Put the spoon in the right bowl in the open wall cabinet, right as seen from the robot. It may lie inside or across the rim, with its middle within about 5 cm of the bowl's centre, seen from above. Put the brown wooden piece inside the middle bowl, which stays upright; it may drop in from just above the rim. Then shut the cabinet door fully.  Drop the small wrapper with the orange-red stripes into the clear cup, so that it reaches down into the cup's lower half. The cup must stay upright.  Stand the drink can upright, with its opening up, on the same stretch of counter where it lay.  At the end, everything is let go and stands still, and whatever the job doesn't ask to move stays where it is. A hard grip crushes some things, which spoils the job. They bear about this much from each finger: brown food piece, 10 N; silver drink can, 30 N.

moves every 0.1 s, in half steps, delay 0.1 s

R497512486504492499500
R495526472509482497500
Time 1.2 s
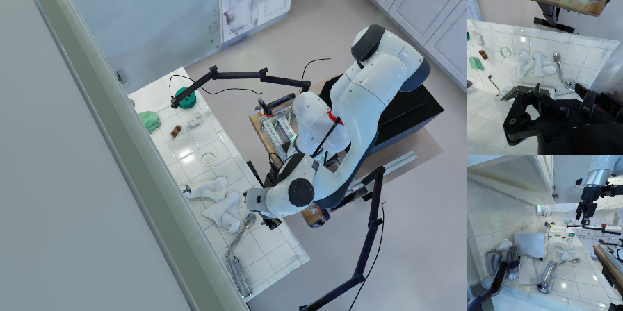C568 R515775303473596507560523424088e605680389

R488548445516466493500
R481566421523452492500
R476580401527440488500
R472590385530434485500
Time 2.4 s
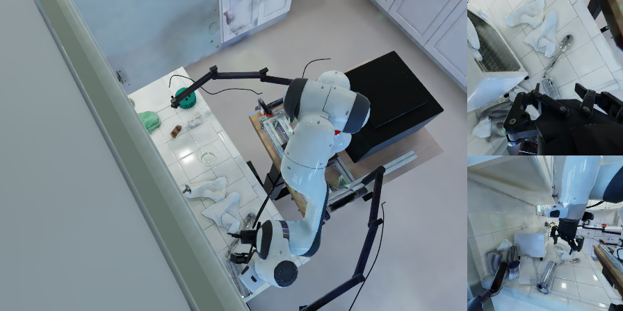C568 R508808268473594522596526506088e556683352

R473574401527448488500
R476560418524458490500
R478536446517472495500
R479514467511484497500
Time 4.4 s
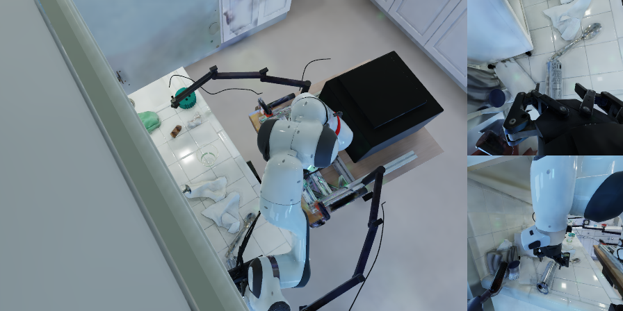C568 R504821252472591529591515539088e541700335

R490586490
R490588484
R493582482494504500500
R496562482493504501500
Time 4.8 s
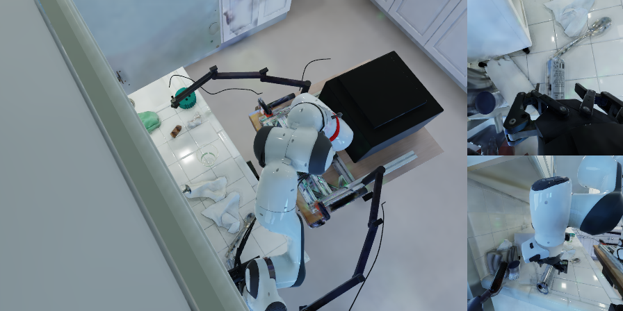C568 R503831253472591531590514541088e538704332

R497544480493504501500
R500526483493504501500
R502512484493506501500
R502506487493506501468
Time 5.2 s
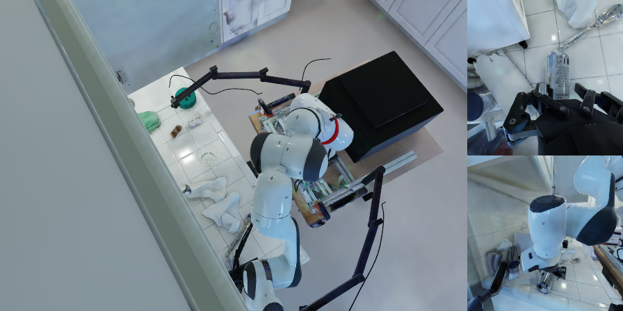C568 R502838252472591531590513541088e536708329

R503504489493506501468
R503504492493504501470
R503504492493504501480
R503504494494504503490
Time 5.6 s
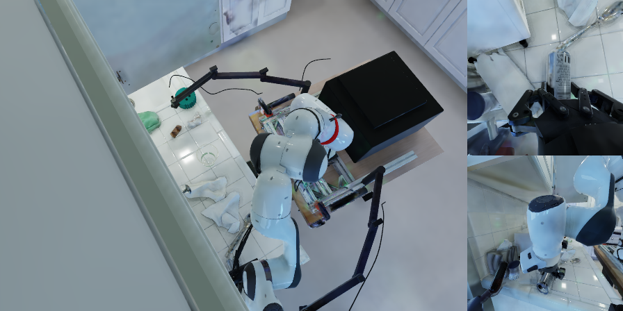C568 R502838251472591530590514541062e536709329

R503504497
R503504500
R503504503
R504504504
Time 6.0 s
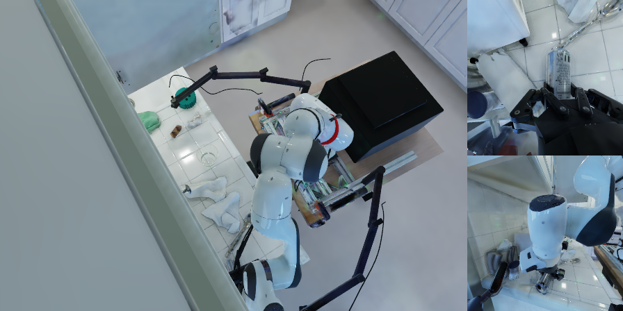C568 R502838250472591529591516539057e536709329

R503504506
R503504506
R503504506
R503482506
R503460506
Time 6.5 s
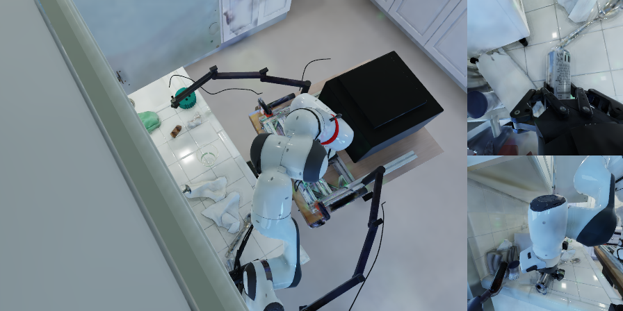C568 R502838250471592528591516539057e536708329

R503440506493506504500
R503420506487512510500
R504418507476524518500
R503424511467532524500
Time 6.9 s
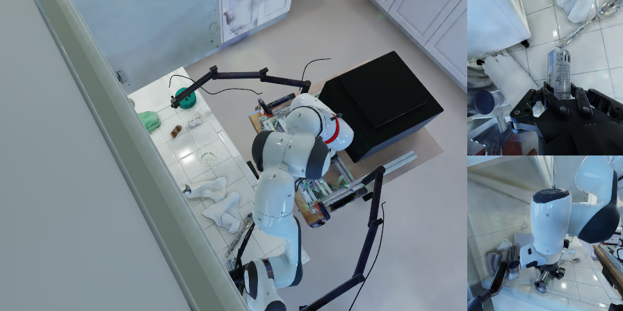C568 R502835249470592526591519537057e537707330

R500436517459540532500
R497444520456544538500
R495448521451546539500
R498448518450546540500
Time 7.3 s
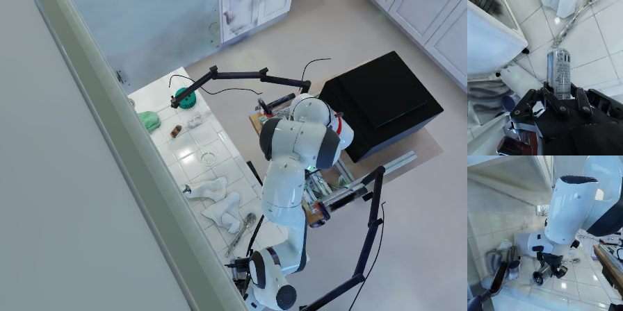C568 R502829248462591514592536514057e542699335

R498448516447546537500
R497446514446546536500
R494448511443546536500
R491450508442546535500
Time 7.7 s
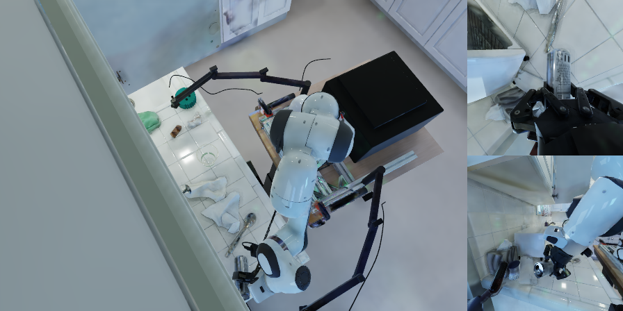C568 R503825250446584499582552477057e549693338

R489452505439544532500
R486454503436544529500
R483456503433542529500
R479456501433542529500
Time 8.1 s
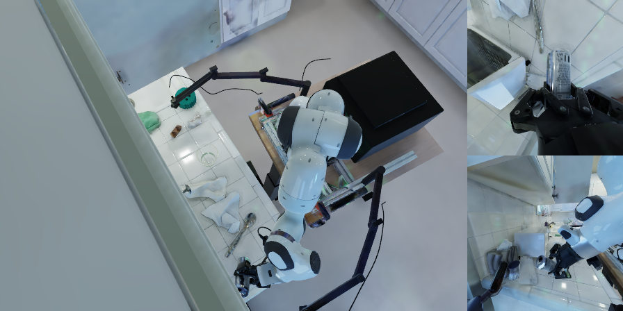C568 R503824250435575490568551448057e554690339

R479454501433542532500
R480452497433542532500
R480450494433542532500
R480454491433542532500
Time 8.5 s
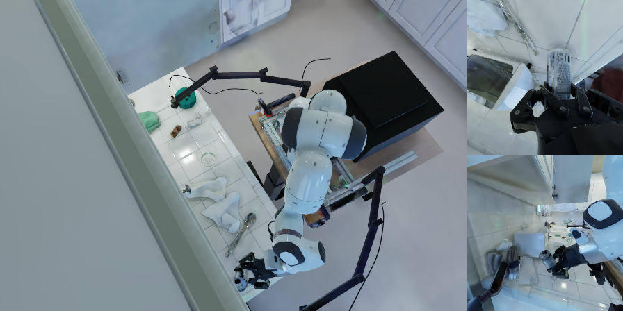C568 R502822252423561481546533418057e556690338

R479460490437538530500
R480468488443534527500
R483490486456526523500
R485506484467520518500
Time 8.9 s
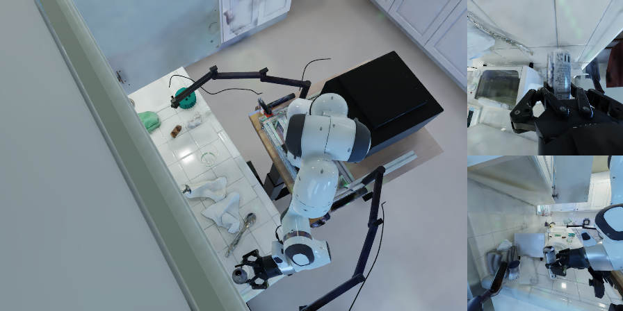C568 R501819253414546480527509404057e559692334

R485518481480512514500
R485524479489508511500
R483510477494504511500
R488506479497504508500
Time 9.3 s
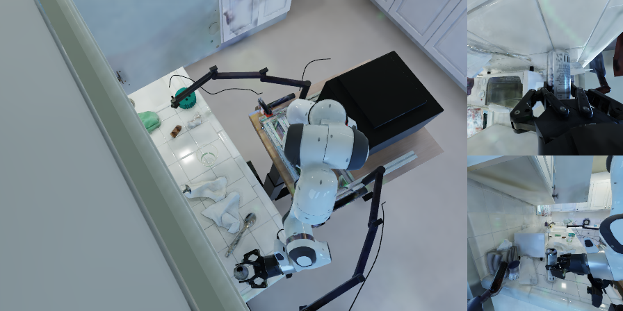C568 R500822253411540481521500402057e558695330

R488506481498502507500
R489504483
R490504484
R490504484
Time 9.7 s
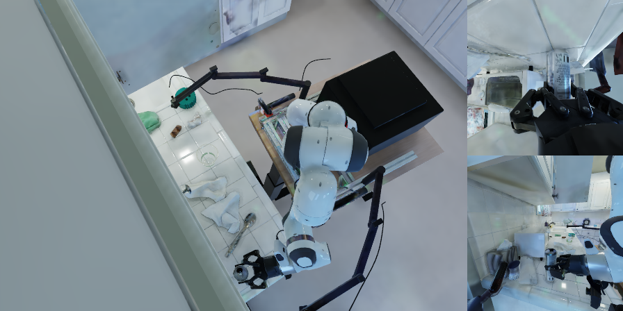C568 R500822253410539480521500402057e558696329

R492504486
R496504487
R500504492
R501504496
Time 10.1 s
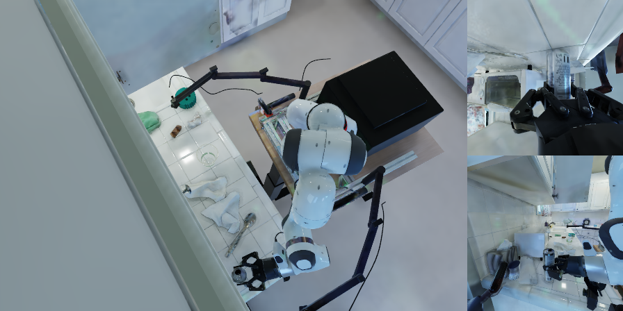C568 R498823251409537481520499402057e557698328

R504504499
R506504500
R506504500
R506504500
R503504500
R503504500
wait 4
R501502501501500499526
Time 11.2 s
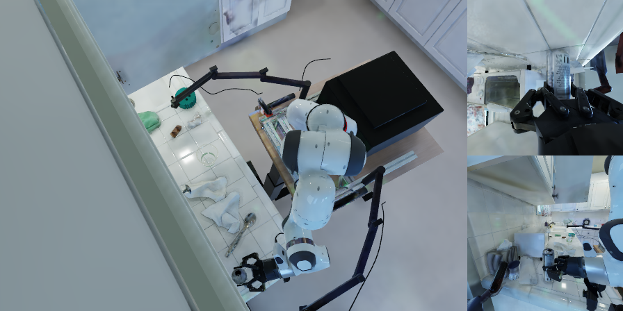C568 R498823251409536481520499402057e557698327

R501502501501500499526
R501500501501500499523
R494488500500502500514
R490478496497502500505
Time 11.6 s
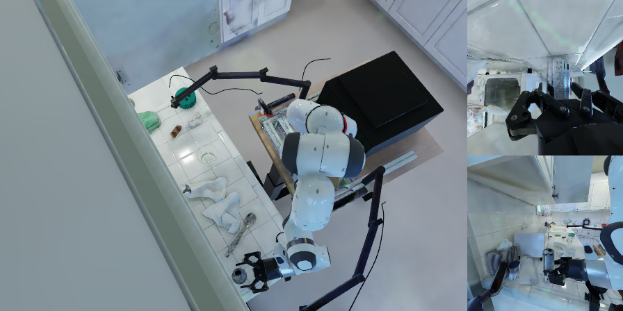C568 R500826251409538481521501402080e557699326

R492478497
R496480501
R500484503
R503488506
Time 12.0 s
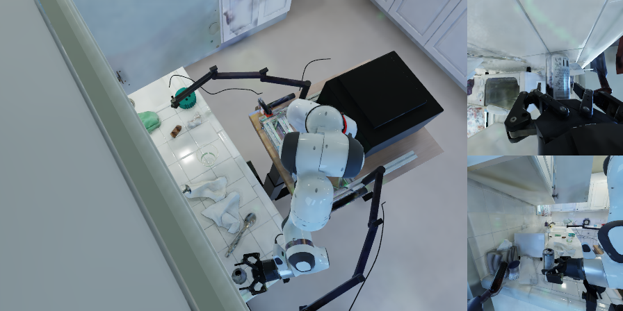C568 R498825250409537482520499402083e556699326

R504492507
R504498510
R503500509
R521494510
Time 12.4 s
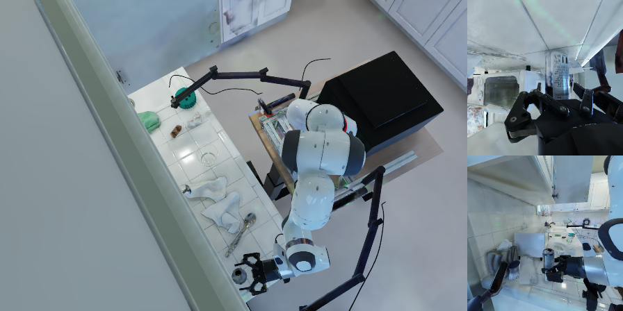C568 R499823250409537481520499402083e557698327

R539484512
R573470515
R599454521
R601444530500502503500
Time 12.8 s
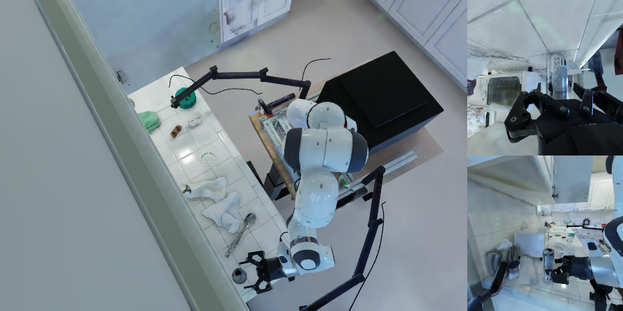C568 R505822252410540482520499402083e559696329

R593438538
R550442557500510500506
R510448574499516496506
R462452598500524489505
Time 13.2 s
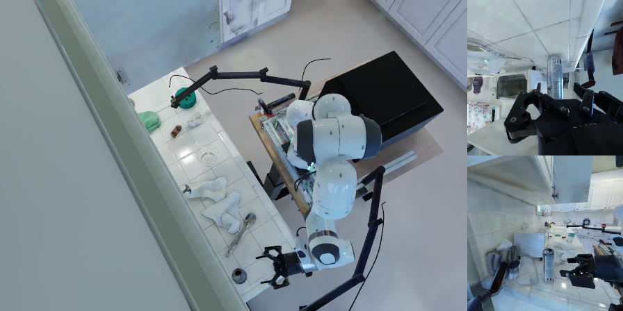C568 R518816257411542484517499402086e565690335

R432458616500530480500
R410460632499534473500
R399458643499538470500
R398454647498538469500
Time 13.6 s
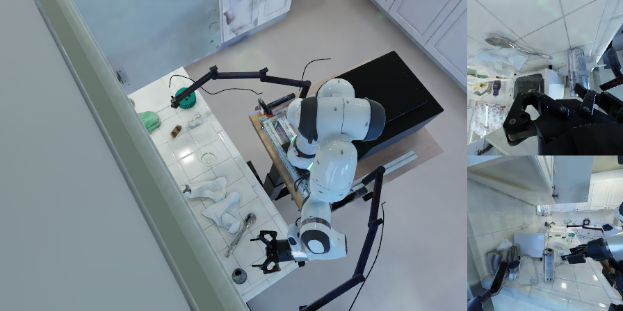C568 R512812271413549496504499400089e566684345

R400454647498538469500
R406456647496538470500
R409460647496538470500
R410468649496536470500
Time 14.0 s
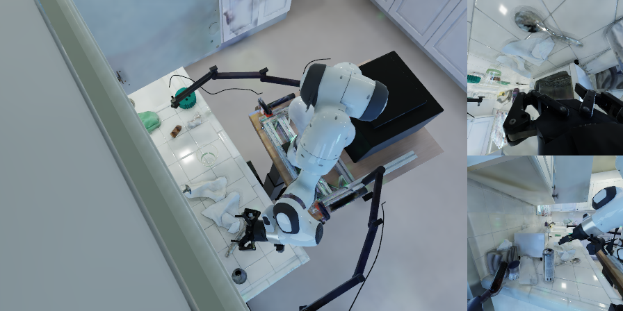C568 R494806296425564516480501402089e569677362

R410474649498534472500
R410484651496530473500
R413490652496528476500
R416498654495526477500
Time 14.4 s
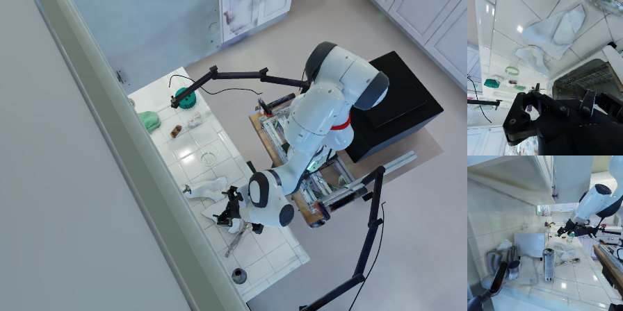C568 R481802316437574526465503406089e571675372

R417504656493524479500
R420512656493522482500
R421518657495520483500
R424524657493518484500
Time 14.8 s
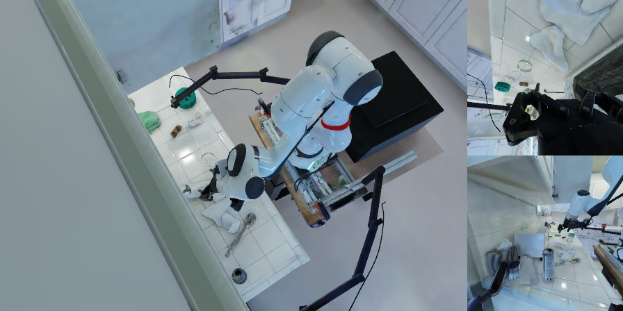C568 R467802343451582531453505412089e571675378

R424532657493516484500
R423542659493516484500
R417546661495514486500
R411550661495514486500
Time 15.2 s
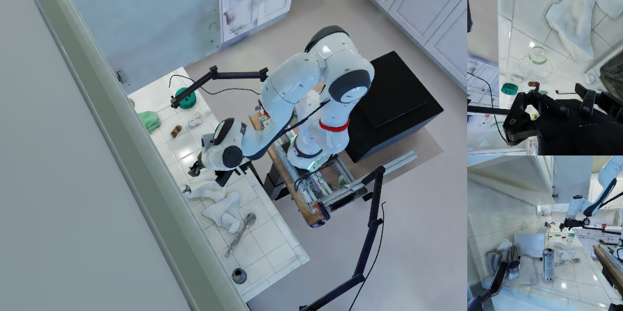C568 R458805366459586529446503416089e567675381

R407552663497514486500
R406556661497514486500
R406560658499512487500
R413578637500508489500
